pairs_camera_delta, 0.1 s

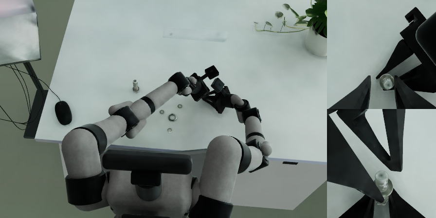R 178 -50 1526, -77 -14 62, 50 -74 45, 17. L 172 -72 1495, 53 17 83, 45 77 -45, 30. Camera 1297, 0 -51 -86

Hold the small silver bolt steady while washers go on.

R: grip=-17 | L: position x=-10 y=+3 z=-12 rotation rx=-0.5 ry=+0.4 rz=+0.2 grip=+1
